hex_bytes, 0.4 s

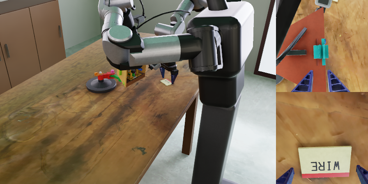R 167 770 1418, 0 100 0, -53 0 85, 82. L -19 522 1239, 27 87 41, 76 7 -65, 21. Camera 788, 0 51 86, 100 0 0

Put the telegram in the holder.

801808864800800800340800800800800800800CAA
